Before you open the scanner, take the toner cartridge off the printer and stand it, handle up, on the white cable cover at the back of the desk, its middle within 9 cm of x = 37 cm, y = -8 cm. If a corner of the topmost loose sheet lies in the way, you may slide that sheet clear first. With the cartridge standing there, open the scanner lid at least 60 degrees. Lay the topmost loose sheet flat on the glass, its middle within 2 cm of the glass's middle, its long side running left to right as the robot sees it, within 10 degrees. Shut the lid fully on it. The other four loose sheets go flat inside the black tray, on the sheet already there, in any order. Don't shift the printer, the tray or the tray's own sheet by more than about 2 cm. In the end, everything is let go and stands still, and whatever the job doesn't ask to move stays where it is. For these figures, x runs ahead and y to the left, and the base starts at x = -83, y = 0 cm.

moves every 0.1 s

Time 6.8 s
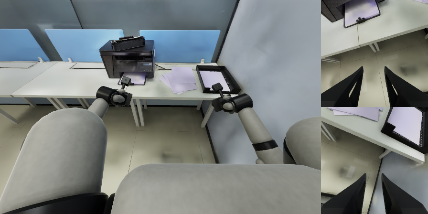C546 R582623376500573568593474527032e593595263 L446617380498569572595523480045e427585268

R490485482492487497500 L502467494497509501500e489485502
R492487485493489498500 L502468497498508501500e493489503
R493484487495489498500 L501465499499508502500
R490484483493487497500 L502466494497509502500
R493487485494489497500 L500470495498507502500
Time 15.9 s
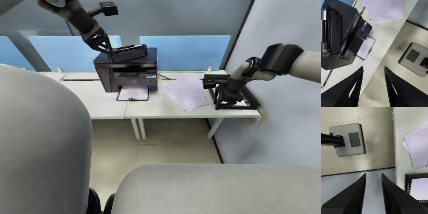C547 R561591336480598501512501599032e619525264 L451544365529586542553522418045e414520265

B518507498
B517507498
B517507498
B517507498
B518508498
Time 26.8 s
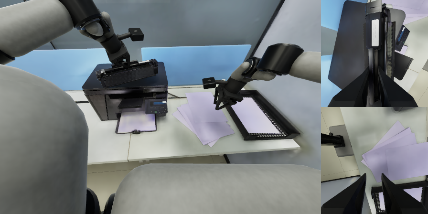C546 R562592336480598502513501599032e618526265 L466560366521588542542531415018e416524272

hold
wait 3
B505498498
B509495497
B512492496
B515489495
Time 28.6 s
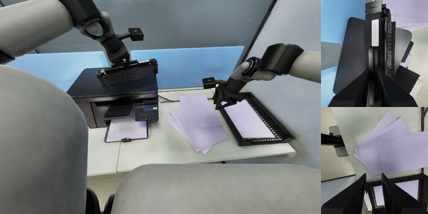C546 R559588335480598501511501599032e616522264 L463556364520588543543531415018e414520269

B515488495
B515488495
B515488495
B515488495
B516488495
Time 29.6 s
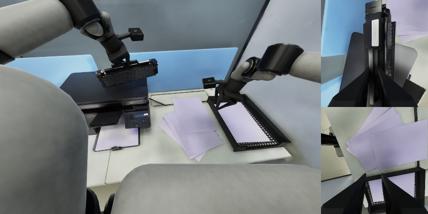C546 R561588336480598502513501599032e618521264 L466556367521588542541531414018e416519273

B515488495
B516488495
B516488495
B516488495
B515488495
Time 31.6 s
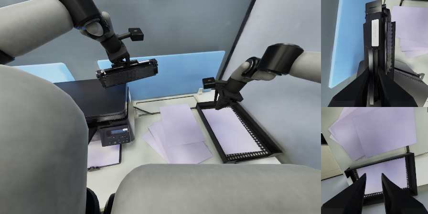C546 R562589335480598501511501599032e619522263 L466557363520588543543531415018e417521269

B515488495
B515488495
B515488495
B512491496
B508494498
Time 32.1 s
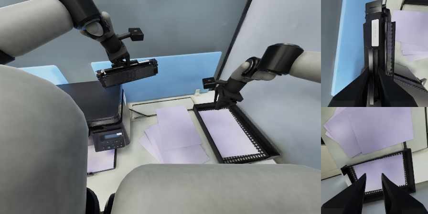C546 R560588338480598502513501599032e616522266 L465556368521588542542531415018e414520274

B504497499
hold
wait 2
R491508509501504501495
R483516518502508503495
R477521524502509505500
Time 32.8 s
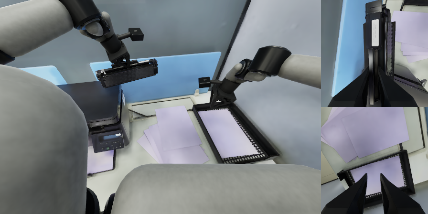C546 R555591342477597505519499598027e615527271 L464556368521588542542531415018e414520274

R484515515501506504500
R483514514501506504494e491514517
R482516520502508504494e488518520
R477519523502510504500
R481514513500506504500
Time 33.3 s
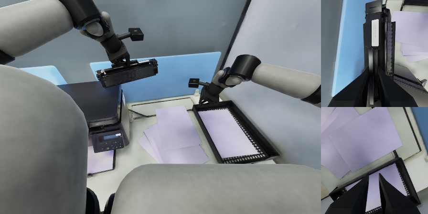C546 R547600351472595512532498595021e610539281 L464556368521588542542531415018e414520274

R481515513500506504495
R482517519501508504495
R476520522502510505500
R481515512500506504500
R483515513500506504495
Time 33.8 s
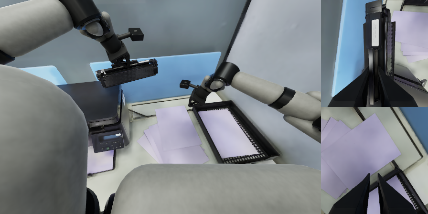C546 R538608360468593517543498590015e603553287 L464556368521588542542531415018e414520274

R482516519502509504495
R477521522502510505500
R482517512500506503500
R484516514501506503500
R484515522502509503500
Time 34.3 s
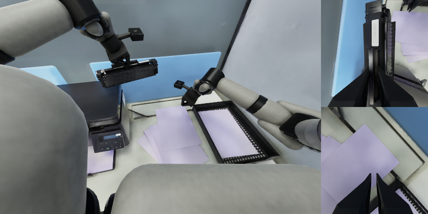C546 R530616370465590525556498583010e594564291 L464556368521588542542531415018e414520274

R478520524502510504500e471522509
R481515512501506503500
R482515511501505504490
R480519517501506504490
R480524519501507504500
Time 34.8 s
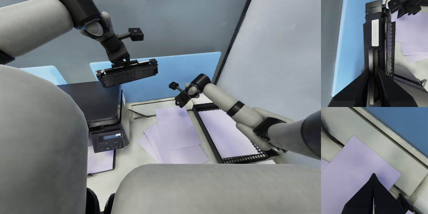C546 R522626378465588531566500575000e582573295 L464556368521588542542531415018e414520274

R484516512501504503500
R489512510
R493513510
R494514508
R493510506
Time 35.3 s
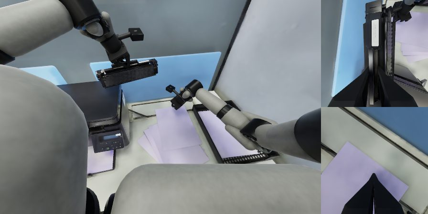C546 R518634383464587533569501573000e575576296 L464556368521588542542531415018e414520274

R494508505
R495507504
R495506503
R496505503
R495505503
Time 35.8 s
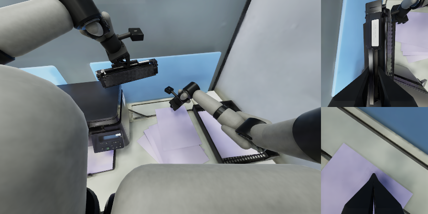C546 R517637384464587533569501573000e572577297 L464556368521588542542531415018e414520274

R495505503
R496502502
R497499502
R499498501
R499498501
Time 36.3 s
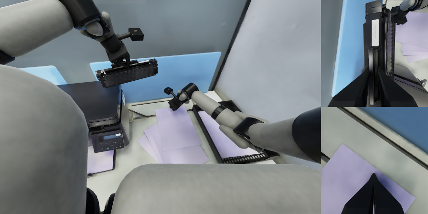C546 R516639385464587533569501573000e571577297 L464556368521588542542531415018e414520274

hold
hold
R499498501
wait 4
R500501500
R500503500
R500504500500501500500
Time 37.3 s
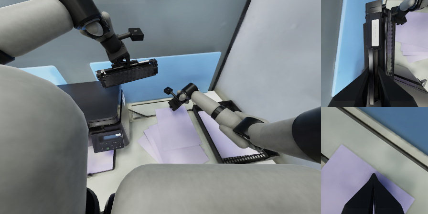C546 R515639386464587533568501573000e570577298 L464556368521588542542531415018e414520274

R500504499
R500504500
R502505500
R501506500
R501505500
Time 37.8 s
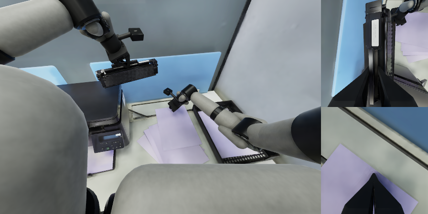C546 R515641386464587533568501573000e570577297 L464556368521588542542531415018e414520274

R501505500
R501506499
R500500500500500500500
R500500500
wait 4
R501502499
R501503500499501500500
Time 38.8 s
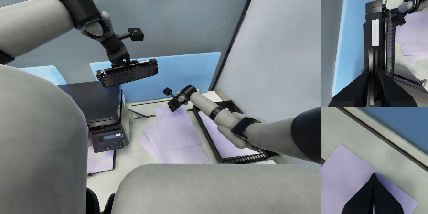C546 R514641386463587534568500573000e569577297 L464556368521588542542531415018e414520274

R501504491
R503504482
R502505475
R505507475
R505508475
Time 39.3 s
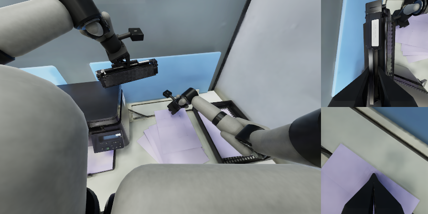C546 R514641380463586536568499573000e573581293 L464556368521588542542531415018e414520274

R505509473
R504509481
R503509489
R505486491
R508464488
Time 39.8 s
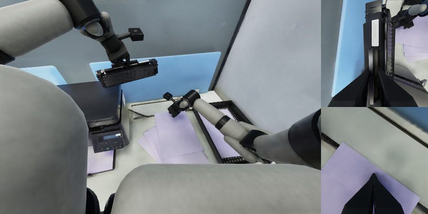C546 R514639373463587533568501573000e577582290 L464556368521588542542531415018e414520274

R515452486498497498514
R520450488500494497506
R532459481498490494508
R538465473497487492500
R544467470496485491509
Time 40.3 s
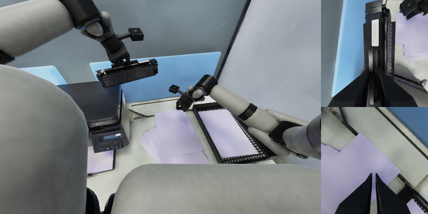C546 R525619363464590524555499584008e593568289 L464556368521588542542531415018e414520274

R545465470496484491508
R546463472497484491511
R543461472498484492507
R543462471497485492510
R544463471497485491507
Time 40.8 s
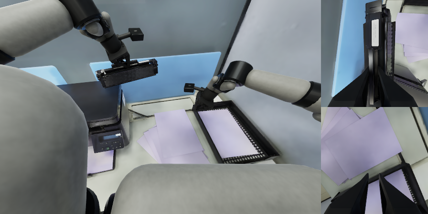C546 R545603347471596508528501596024e610539280 L464556368521588542542531415018e414520274

R544462473498485491510e516435463
R543462473498485491507e511440459
R529474485500492494505
R512488497501498497500
hold
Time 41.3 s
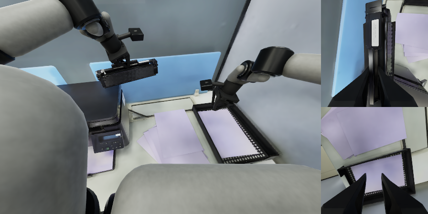C546 R559591339480598502513500599032e614520268 L464556368521588542542531415018e414520274

R497500499
R500500500
hold
hold
hold
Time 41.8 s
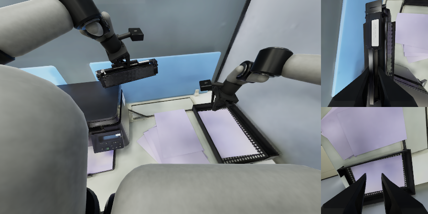C546 R558591339480598502512501599032e614520268 L464556368521588542542531415018e415520274

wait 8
R499498501503496501500 L513499507500503500490
R498496501505492502500 L526499514500505500490
R500496500506490503500 L536499518499507499490
R502497500504494501500 L527497511499506499490
R502497501505494501500 L525496512501505500490
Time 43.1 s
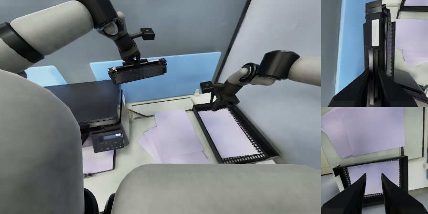C546 R557591339476597505498495600032e615518264 L475557373524588540535530412018e420523283

R499496502506492502500 L528497516501506500490
R500496501507490503500e499488489 L535499519500507500490
R501496502505494502500e498488493 L528499510499506499490
R503495503505494501500 L527499511500505499490
R501491506507492502500 L528502515500506500490
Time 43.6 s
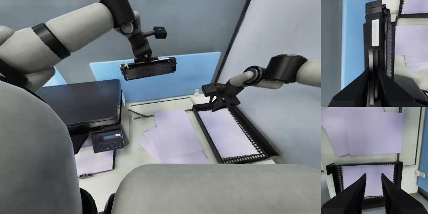C546 R555591338470595509483486598032e615515261 L487557381527588538529531409018e427524291

R500494503507490503500 L531504518500506500490
R502494503508490503500 L533511515500507500490
R502496502507489503500 L531516515501506500490
R502496502506491502500 L524518513500504500490
R501496503506491502500 L517525512
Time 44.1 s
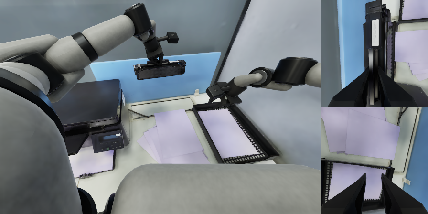C546 R554589338463592513465474590032e616514258 L499564389530588536521531407018e437529299

R500496502507490503500 L514530511
R501495503507490503500 L513535511
R502496502506491503500 L512537508
R501495503507491503500 L511536507
R500496502507491503500 L509537507
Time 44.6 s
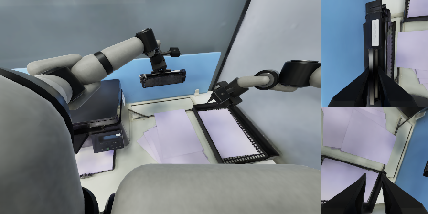C546 R553587339456588515451462578032e616514257 L503581394530588536521531407018e442537303

R501497502504495502500 L508524504
R501496503504494502500 L507525502
R500495503506491503500 L507528504
R499495503507490503500 L507537504
R500497501504495502500 L505528499
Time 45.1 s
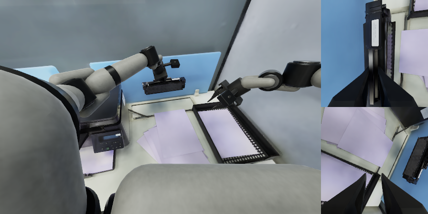C546 R553586339451586516442454567032e617515257 L504596396530589536521530407018e445545304

R499496502504494502500 L504526499
R498495502506491503500 L505527501
R499495503506490504500 L505536501
R498497501504494503500 L504528498
R498497502505494503500 L505527498
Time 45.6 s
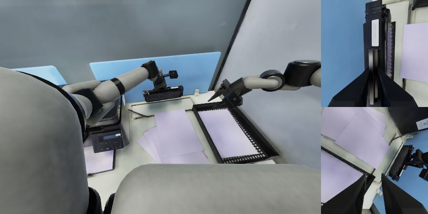C546 R553585339445582515435447555032e617517258 L504610397529589535521530407018e447552304

R497495502506491503500 L506525501
R498495503505491503500 L506528500
R498496502504494502500 L505522498
R497496501505493503500 L504516499
R497495502505492503500 L506511501
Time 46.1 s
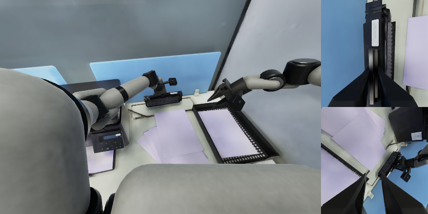C546 R552584339440579513430441540032e617519260 L504622397529589536521530407018e449557304

R498496503505492503500 L507511500
R497496502504493503500 L505510500
R498497501502496502500 L505505500
R498496502503495503500 L505502500
R497495502505492503500 L506502501
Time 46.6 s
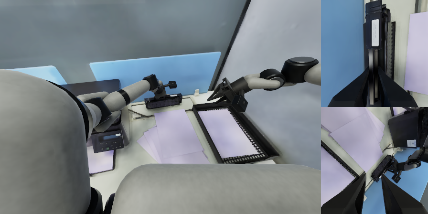C546 R552583339436576511428436528032e617522263 L504626397529589535521530407018e451560303

R497495502506491504500 L506504501
R496496501505493503500 L505504500
R497496501506490504500 L505502499
R496494501508486505500 L504502498
R497495502505491504500 L504501498
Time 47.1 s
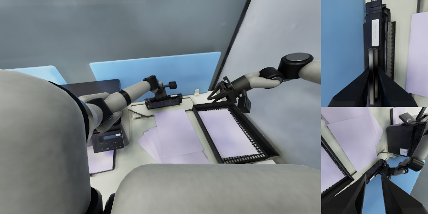C546 R551582339431572507428431507032e617526266 L505627397530588536521531407018e451560303

R497498500501497502500 L504501498
R498498501 L504502498
R499498501 L504501498
R499498501 L503501498
R500498501 L502501498
R499498500 L502501498
R499498500 L502500499
R499498500 L502499499
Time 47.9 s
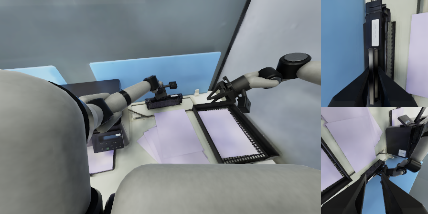C546 R551581339430571506429430505032e617527267 L505627397530588536521531407018e452560303

R500498501 L502499499
R500498500
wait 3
L500499500500501500514
L500499500500501500509
L500500499500500500508
L497501499
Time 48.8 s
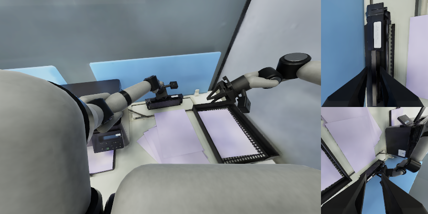C546 R550581339430571506429430505032e617527267 L507627397531588536520532407026e452560303

L498500500
L497500500
L493490496499500500514
L490480491499500500514
L486470489499499500509
